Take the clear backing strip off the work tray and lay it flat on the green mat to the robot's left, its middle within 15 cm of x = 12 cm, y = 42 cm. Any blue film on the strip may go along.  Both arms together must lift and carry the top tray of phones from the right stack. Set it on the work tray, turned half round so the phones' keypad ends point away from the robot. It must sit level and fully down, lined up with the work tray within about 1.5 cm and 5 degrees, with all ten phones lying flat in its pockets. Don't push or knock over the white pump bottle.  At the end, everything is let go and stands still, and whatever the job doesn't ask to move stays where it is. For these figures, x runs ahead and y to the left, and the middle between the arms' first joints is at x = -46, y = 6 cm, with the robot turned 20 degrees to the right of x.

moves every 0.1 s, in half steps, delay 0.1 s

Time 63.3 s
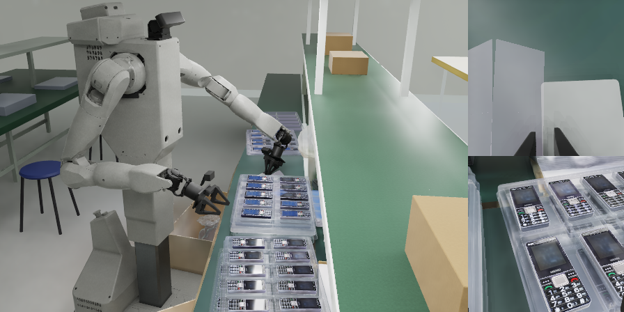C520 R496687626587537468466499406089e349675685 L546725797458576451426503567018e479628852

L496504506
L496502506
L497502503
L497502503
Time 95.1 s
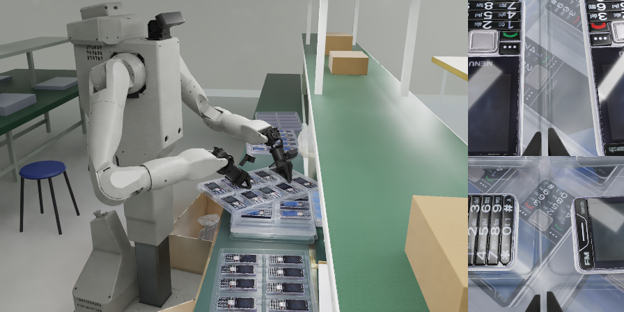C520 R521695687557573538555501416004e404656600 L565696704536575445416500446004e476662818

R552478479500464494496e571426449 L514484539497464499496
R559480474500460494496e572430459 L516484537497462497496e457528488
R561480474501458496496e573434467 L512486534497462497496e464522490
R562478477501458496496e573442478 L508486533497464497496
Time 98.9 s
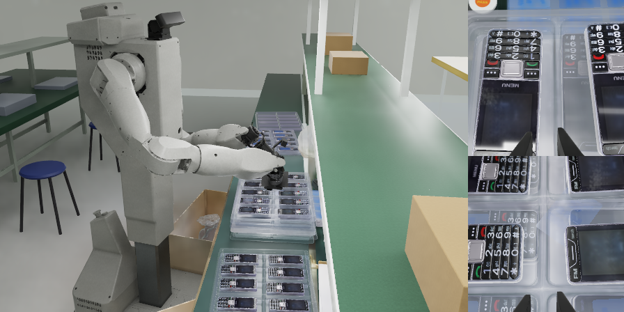C520 R545691680506570571600501490015e445631597 L559691727568574494490501400015e438683789

R496476448 L451482499
R498486458 L467490503
R499492479e490502495 L485492501
R501494491e494506500 L496494499
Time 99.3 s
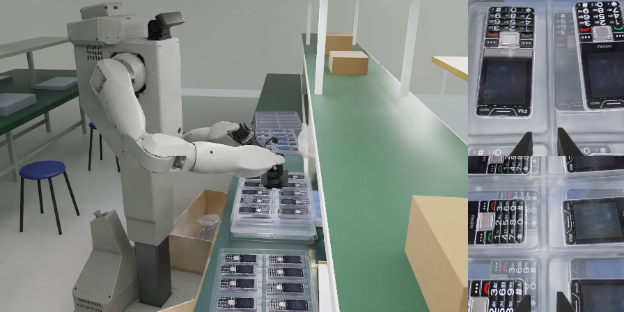C520 R544685671507571570599501489015e442627592 L550687727567573492489499401015e429683789

R503498497 L499492498
R496506499 L499492498
R496506499 L499494498
hold
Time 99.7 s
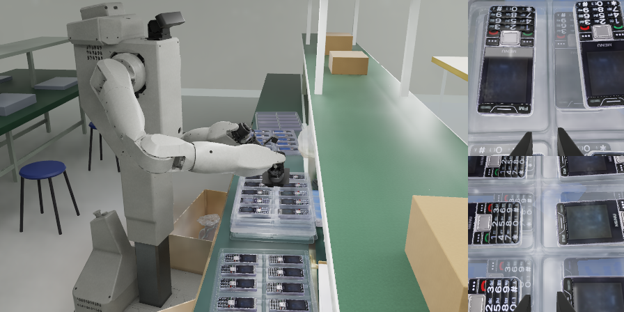C520 R545684670508570571599500489015e441627592 L549687727568573492489499401015e429683789

hold
hold
hold
hold
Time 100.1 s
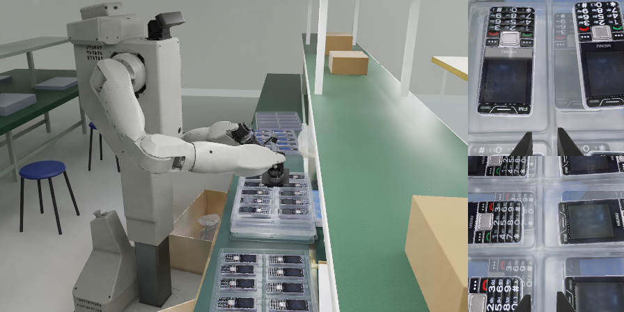C520 R545684670507571571599500489015e441627592 L549687727568573492489499401015e429683789

hold
hold
hold
hold
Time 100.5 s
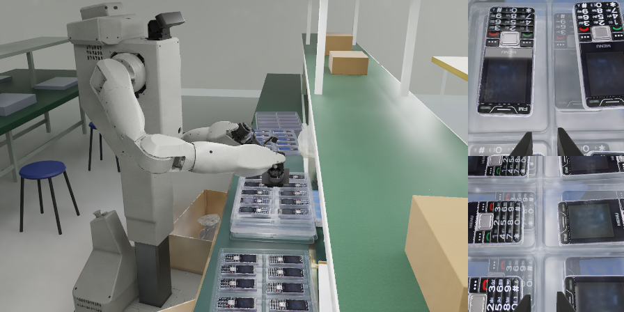C520 R545684670507571570599500489015e441627592 L549687727568573492489499401015e429683789

hold
hold
hold
hold
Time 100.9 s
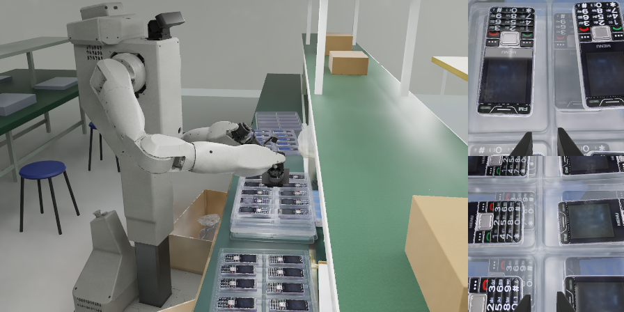C520 R545684670507571570599500489015e441627592 L549687727568573492489499401015e429683789

done
